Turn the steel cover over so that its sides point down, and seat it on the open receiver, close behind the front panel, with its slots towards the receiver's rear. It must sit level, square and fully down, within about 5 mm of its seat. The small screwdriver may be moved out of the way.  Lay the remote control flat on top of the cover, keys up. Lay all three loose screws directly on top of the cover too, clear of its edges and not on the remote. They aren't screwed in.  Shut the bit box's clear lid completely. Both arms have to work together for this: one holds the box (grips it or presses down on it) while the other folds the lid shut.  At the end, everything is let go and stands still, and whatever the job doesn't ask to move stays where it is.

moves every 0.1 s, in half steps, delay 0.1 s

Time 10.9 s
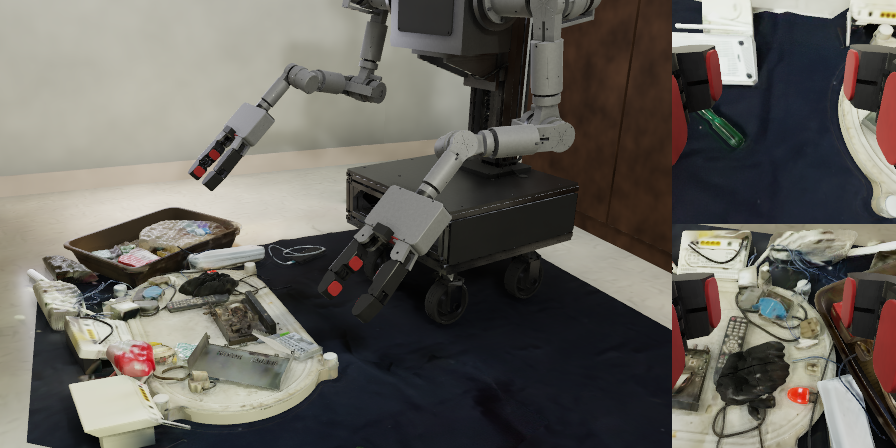C520 R391647759437569465450498586106e512587841 L502663576439567459446502584106e630589652 E500548

B519494506
B519494506
B519494507
B519494506
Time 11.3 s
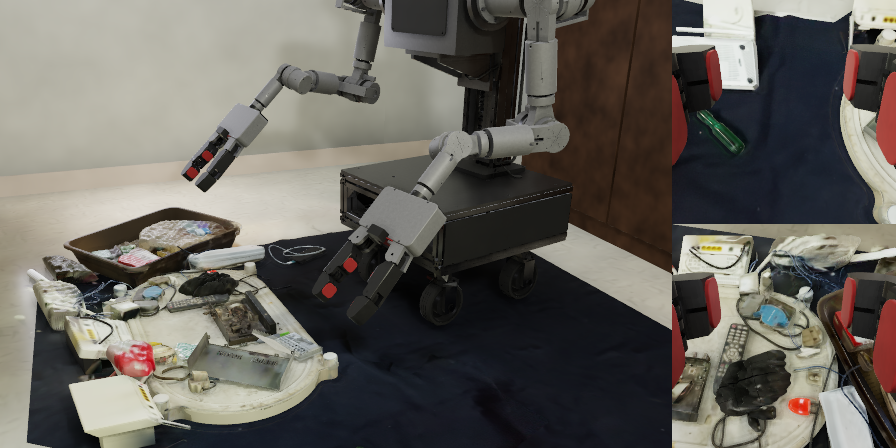C520 R387647755437569464449498586106e507587839 L499663573439567458445502583106e627589651 E500548

B519494506
B519494506
B519493506
B518493506
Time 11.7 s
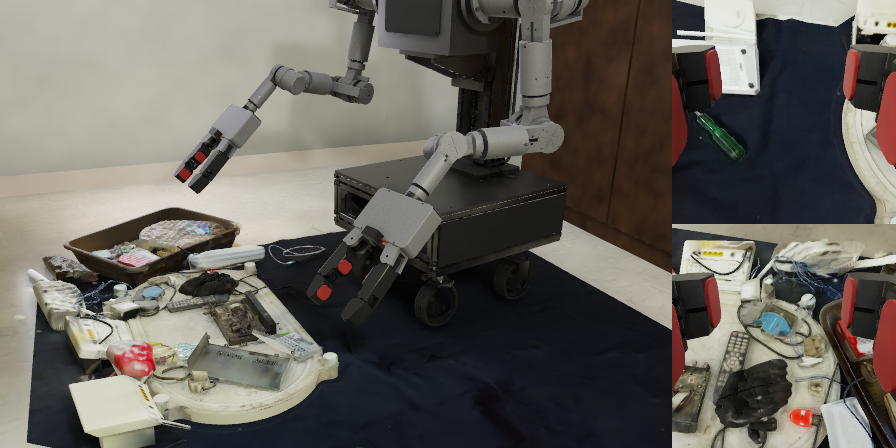C520 R382647751438569463448498585106e501587836 L496663571440567457444502583106e623589650 E500548

B518493506
B518494506
B519494506
B519494507
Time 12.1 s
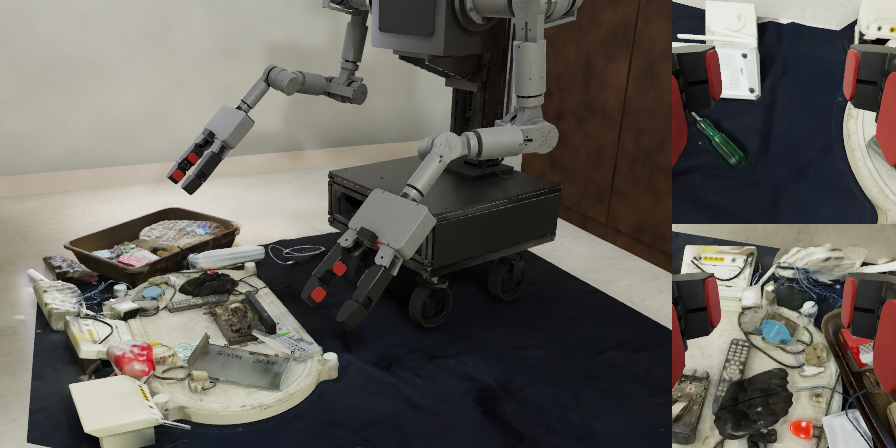C520 R377647748438569463447498585106e495587834 L493663568440567457443502582106e619589649 E500548

B519494506
B519494506
B519494506
B519494506
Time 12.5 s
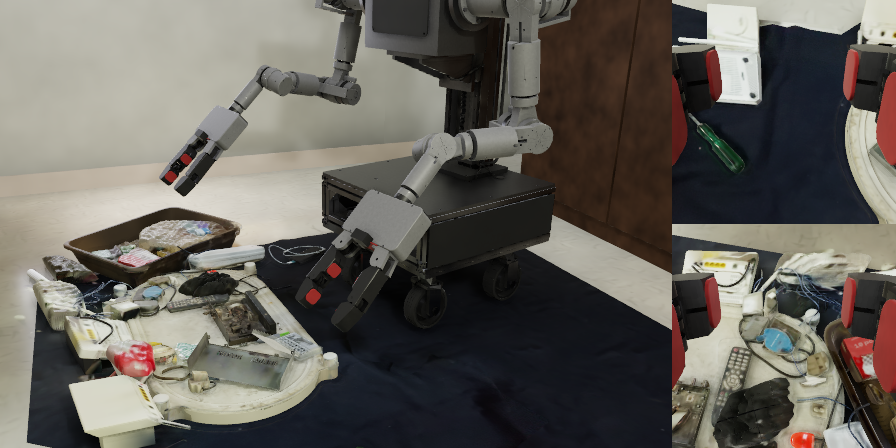C520 R372647744438569462446498584106e490587831 L490663566441567456442502582106e616589648 E500548

B519494506
B519494506
B519494506
B519494506
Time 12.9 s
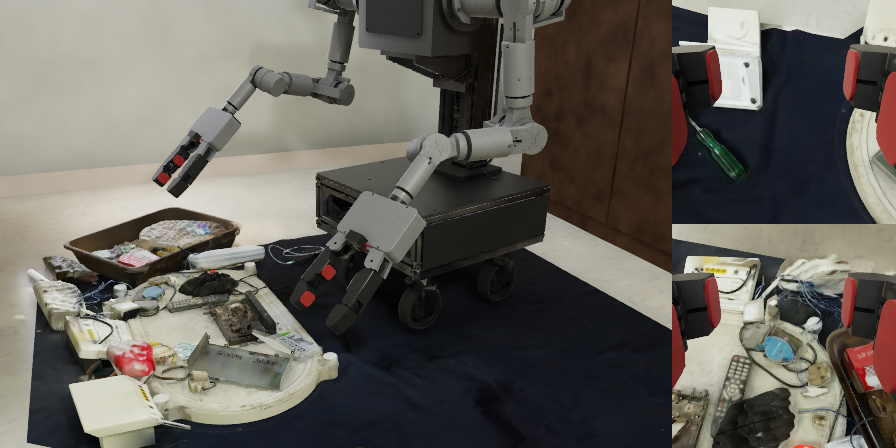C520 R368647740439569461445498584106e484587829 L488663563441567455441502581106e612589647 E500548

B519494506
B519494507
B519495506
B519495506
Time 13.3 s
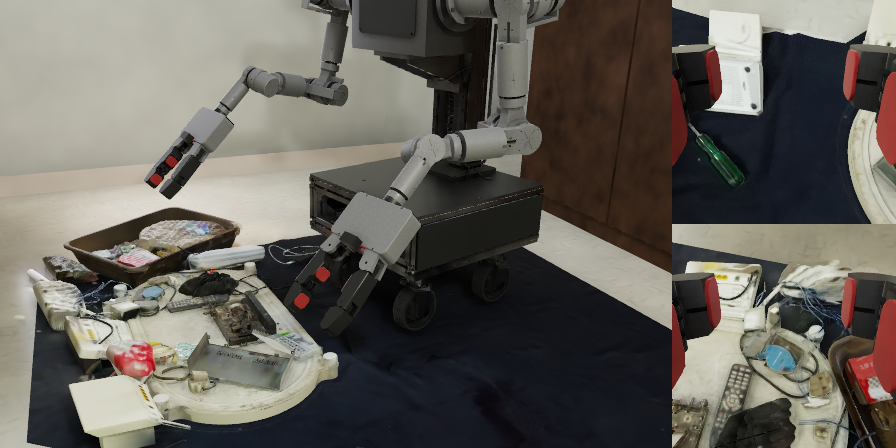C520 R363647737439569461444498583106e479587826 L485663561442567455441502580106e608589645 E500548

B519495506
B519495506
B519495506
B519495507
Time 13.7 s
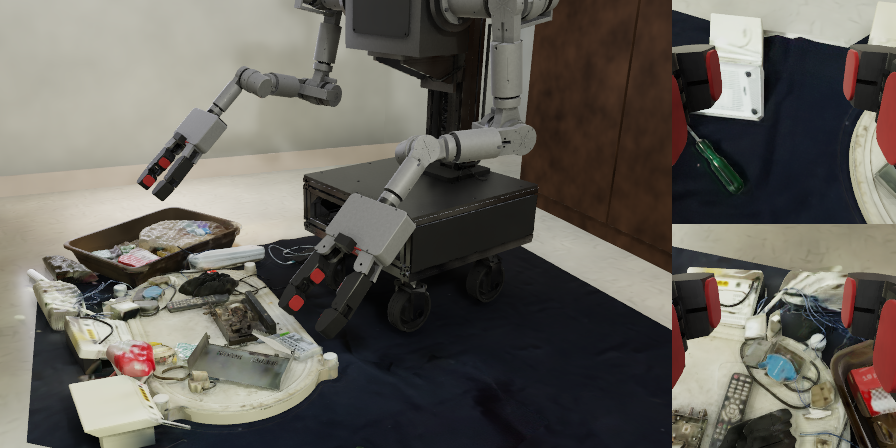C520 R358647733440569460443498582106e473587824 L482663558442567454440502580106e605589644 E500548

B519495507
B519495506
B519496506
B519496506
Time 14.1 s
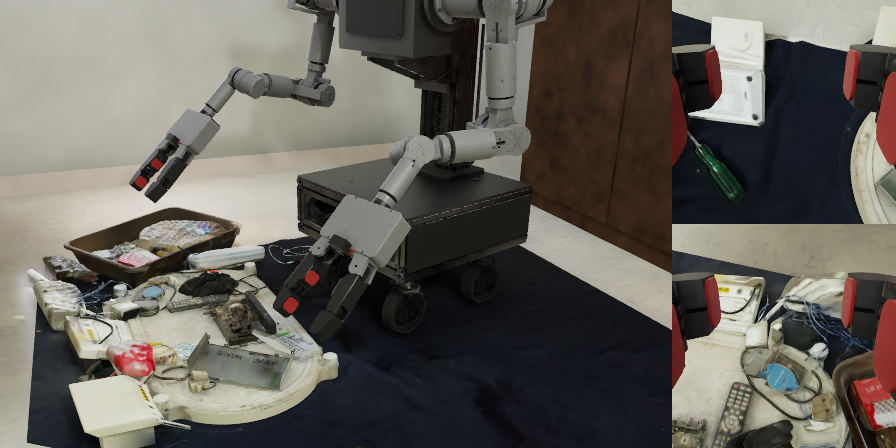C520 R354647729440569459442498582106e468587821 L479663556443567454439502579106e601589643 E500548

B514497505
B510498503
B505500502
hold
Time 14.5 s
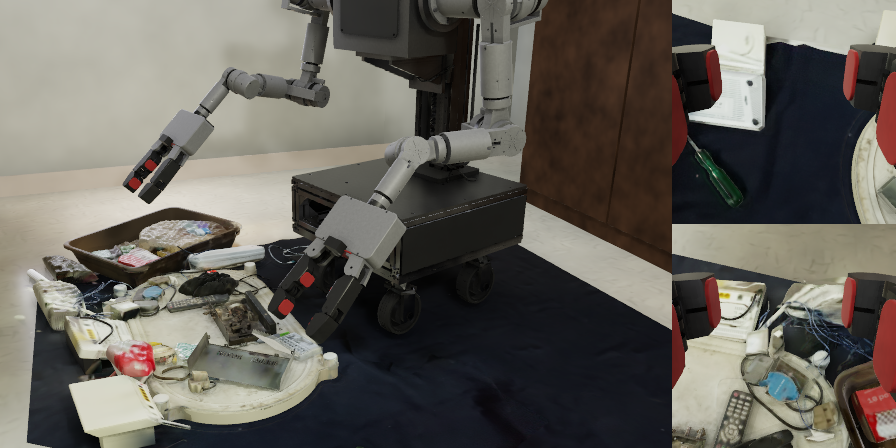C520 R351647726440569459442498581106e464587819 L478663554443567453438502579106e599589642 E500548

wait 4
R500498497e500500500
R496494489496502502500e500500500
R491488478492504501500e497500500
R487478465488504503500e493498500
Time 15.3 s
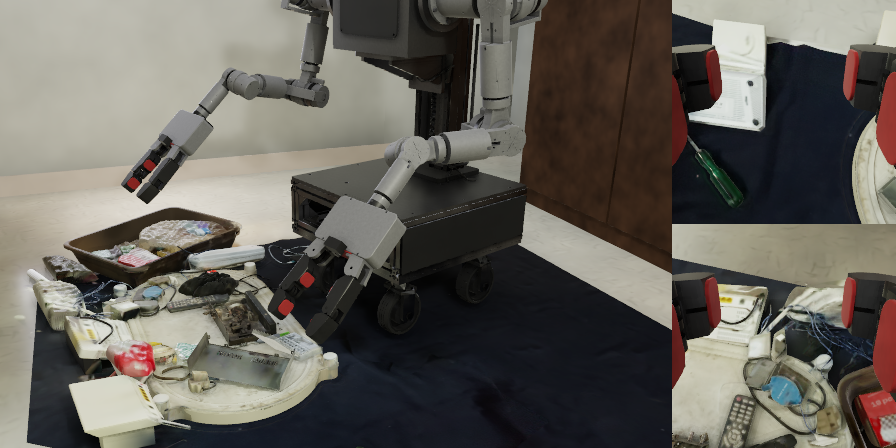C520 R351646724440568458443500582106e463587819 L478663554443567453438502579106e599589642 E500548

R488474456485504504500e492498501
R488466443480504503500e490498500
R488460433476504502500e488498499
R494456425473504502500e488498499
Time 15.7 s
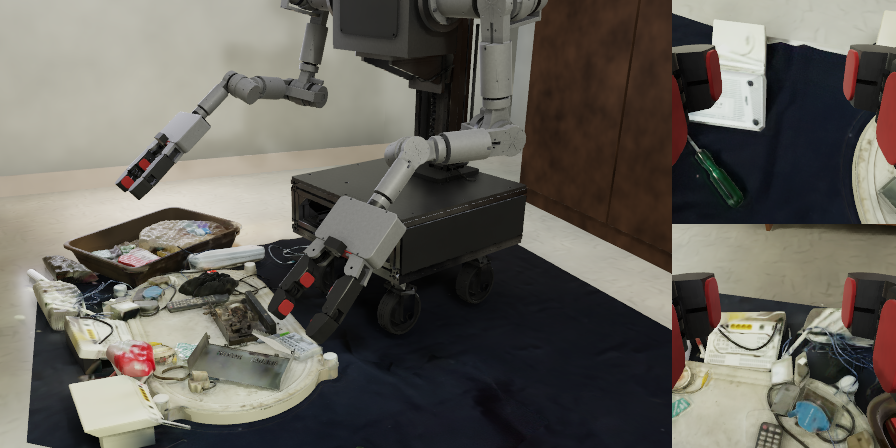C520 R348639712437560450446512583106e461587819 L478663554443567453438502579106e599589642 E500548

R501452416469502501500e488496499
R512452408468500499500e486496499
R521450403467496497500e482496497
R533450400466494495500e484496498
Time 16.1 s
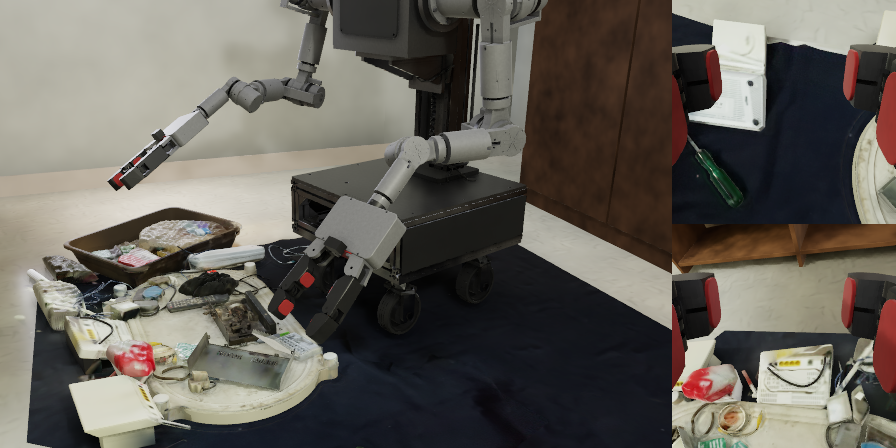C520 R350629693438547437446532578106e459586818 L478663554443567453438502579106e599589642 E500548

R549452399466492492500e482496497
R562456399466488489500e484494498
R576462400466484485500e482494497
R587468405469482481500e482494497
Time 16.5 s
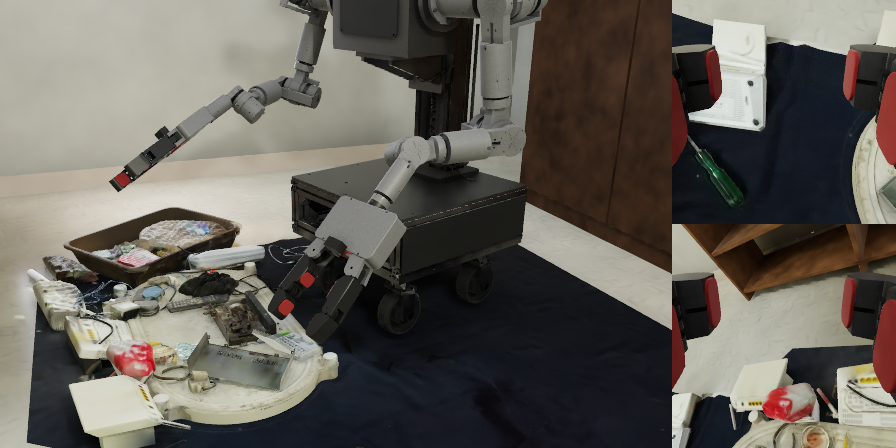C520 R363620671447534422444555562106e455585818 L478663554443567453438502579106e599589642 E500548

R599476412471480478500e484494495
R612484419474478475500e485494496
R618492431479476474500e485494496
R625500441483474472500e484494498
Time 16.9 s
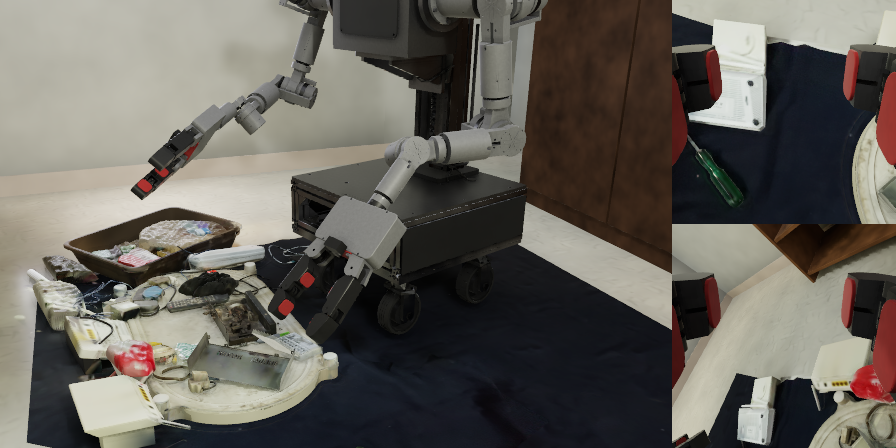C520 R387616654467526409448575540106e452584817 L478663554443567453438502579106e599589642 E500548

R623508453487476470500e485494496
R621514466490476470500e487494498
R617518478495478471500e488496499
R611522486498478473500e490496497
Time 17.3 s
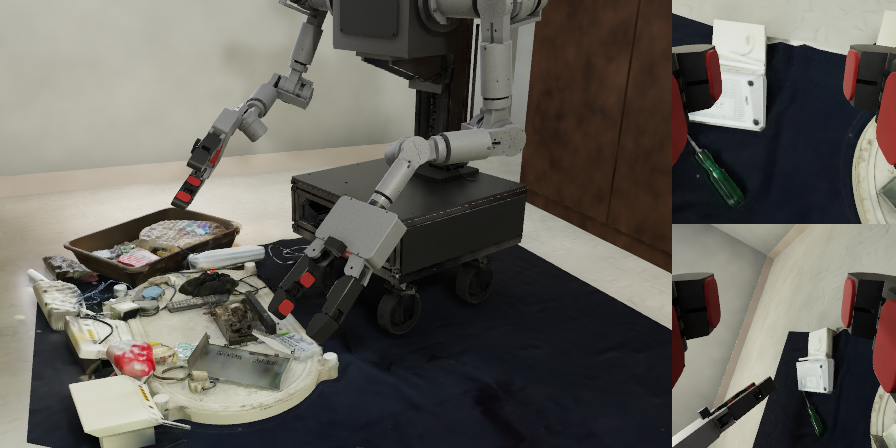C520 R413619647489524403461588526106e449583817 L478663554443567453438502579106e599589642 E500548

R602522492498480476500e491496496
R591524499500482477500e491496498
R575522504503486480500e493496500
R559518505504488485500e494498498
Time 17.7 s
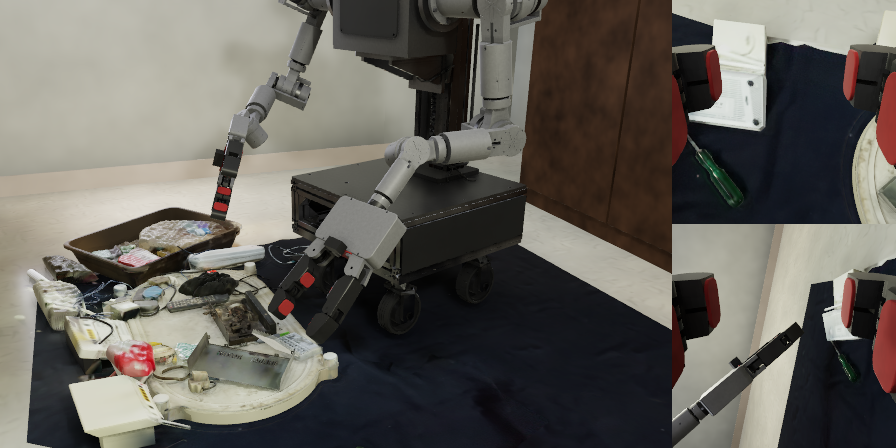C520 R432624646506524403474594522106e447582816 L478663554443567453438502579106e599589642 E500548

R544512505503492490500e497498498
R525506504500496493500e497500500
R509504502e498500499
hold
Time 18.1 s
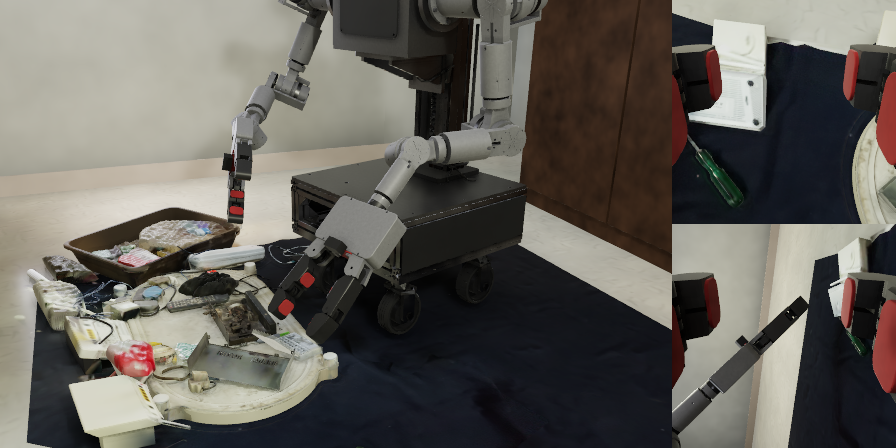C520 R438626647511525404478595522106e446582816 L478663554443567453438502579106e599589642 E500548

hold
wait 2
R503500500e496498499
R515500496502496501500e495498496
R529500495503492500500e495498494
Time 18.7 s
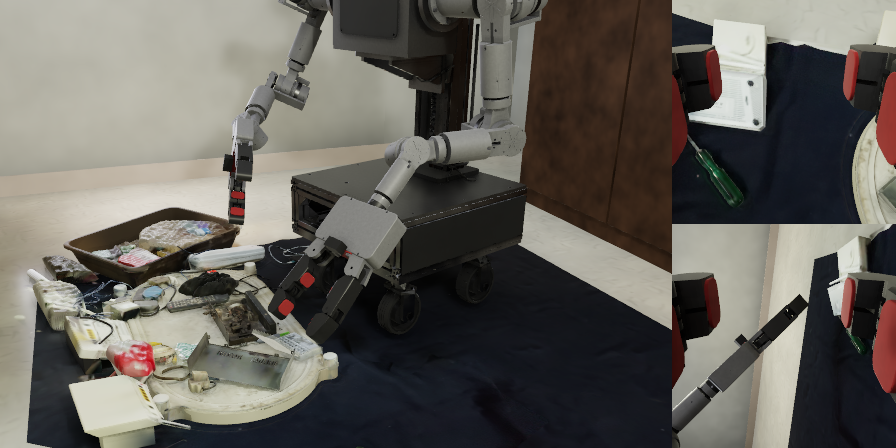C520 R439626647512525404478595522106e446581816 L478663554443567453438502579106e599589642 E500548

R545498494503490500500e495498494
R558500496504488498500e493498492
R568506499507486498500e493496490
R574510501508484499500e492496487
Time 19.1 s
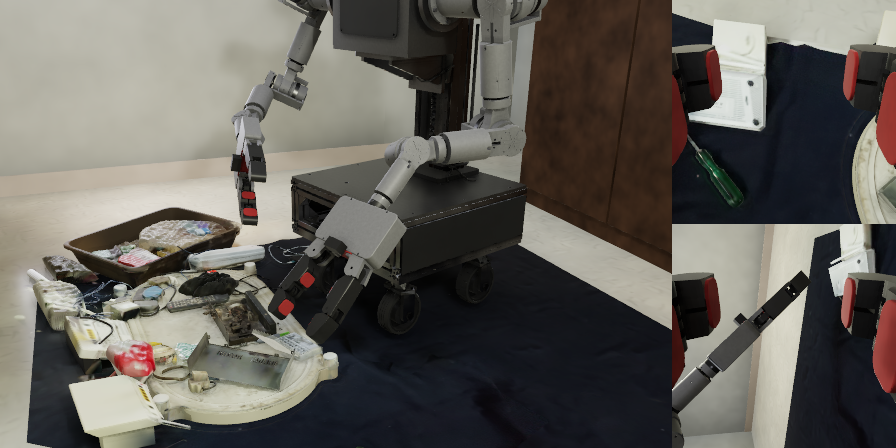C520 R450627646521529406478595524106e444581814 L478663554443567453438502579106e599589642 E500548

R579518505510482500500e491496486
R581528509513482500500e489494484
R579538515514484501500e488494483
R571546522516484502500e489494484
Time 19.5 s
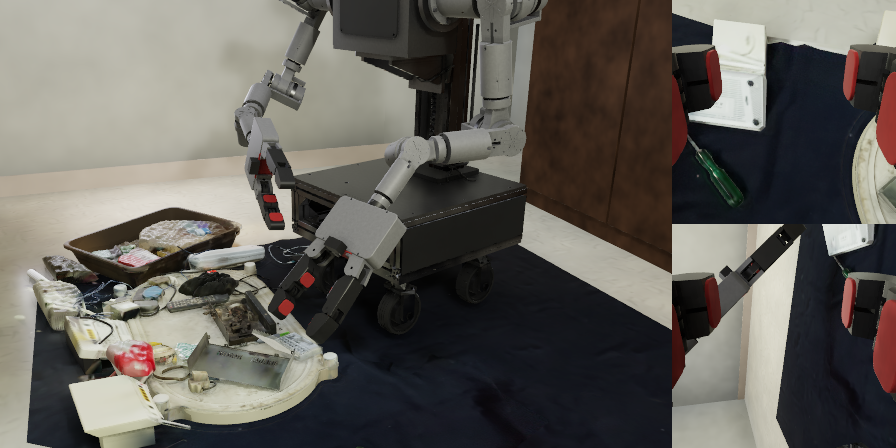C520 R468633648532537413475592530106e442580811 L478663554443567453438502579106e599589642 E500548

R564554528520486503500e489494482
R553562533522488507500e488492483
R536570535521490509500e488492483
R522572537523492510500e490492483
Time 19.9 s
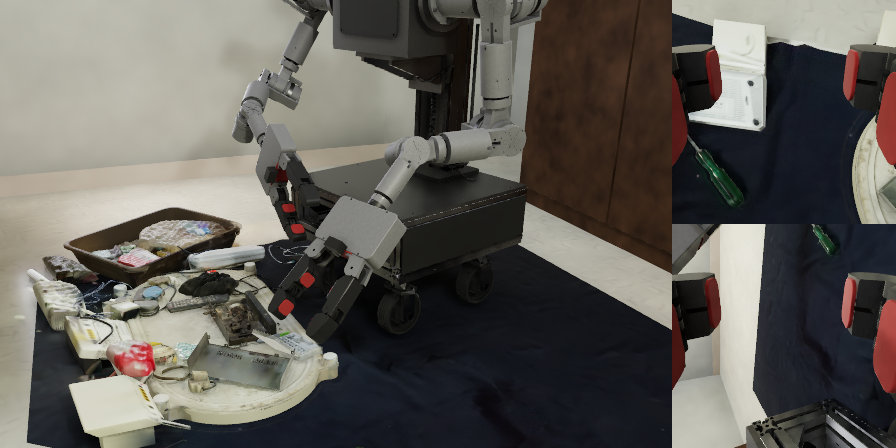C520 R479646655538551423469586541106e440578807 L478663554443567453438502579106e599589642 E500548

R508568536523496510500e490492483
R493568535522500511500e491492486
R486562532519500512500e490492487
R478556529516502512500e491492488
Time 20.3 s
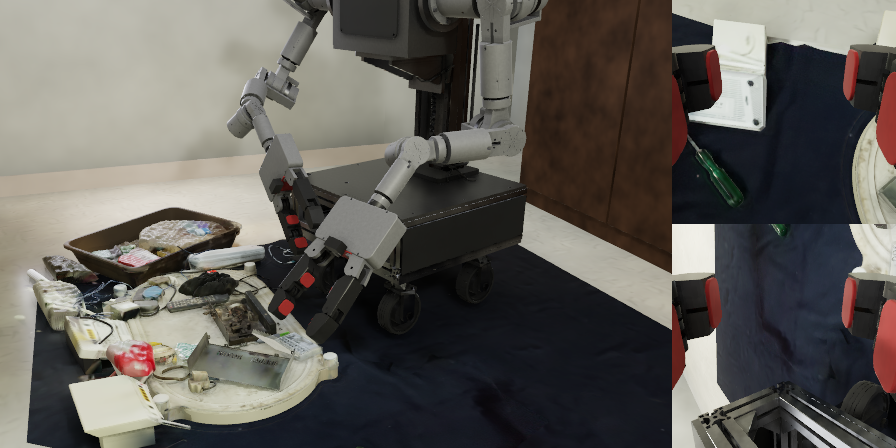C520 R479660662535566433463575554106e438577804 L478663554443567453438502579106e599589642 E500548

R472548524514504511500e493494490
R471540518512504511500e494494491
R474530515508504509500e496496492
R480520510505502506500e496496495
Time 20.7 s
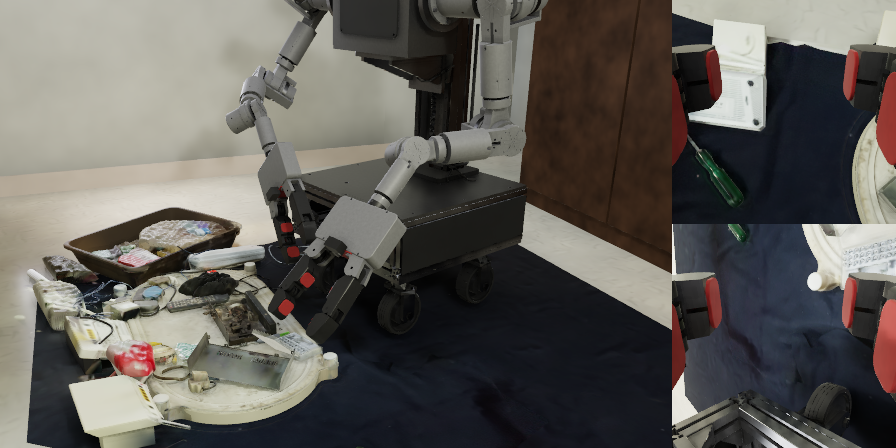C520 R473669666528574438459567562106e437575802 L478663554443567453438502579106e599589642 E500548

R486510505e498498496
R494504501e500500497
hold
hold
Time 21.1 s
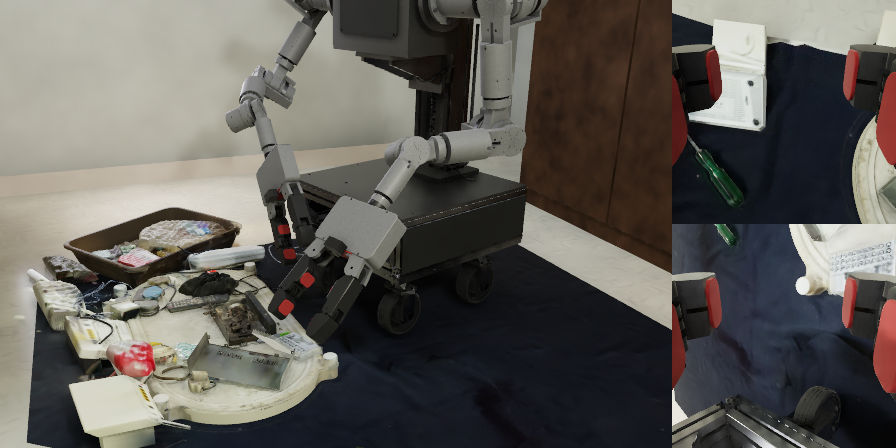C520 R472671667527575439458566563106e436575802 L478663554443567453438502579106e599589642 E500548

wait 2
R501504498 L494504511503500500500
R502510497 L490508520506502499500
R501512496502498501500 L489510522507502500500
R501510496 L486510525507502500500
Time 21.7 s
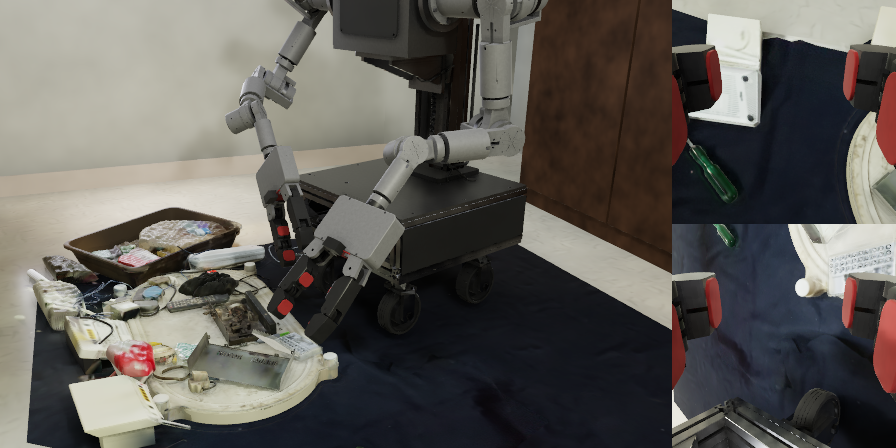C520 R472672667526575440458565563106e437575801 L476665557443569456439499579106e598589642 E500548

R502508497 L490510520506502499500
R501508496 L490510520507502500500
R502510494501498498500 L489510522508502499500
R502510494 L490510523508502499500
